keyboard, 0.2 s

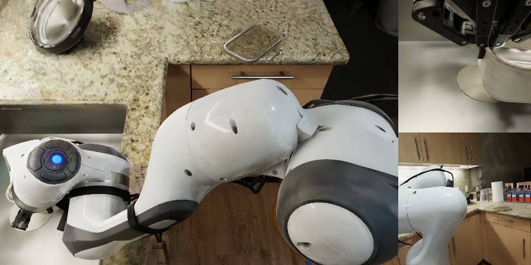R -385 671 329, -52 83 20, 17 -12 98, 5. Camera 624, 0 78 63, 100 0 0

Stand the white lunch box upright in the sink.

> a1 f22 s1 x5
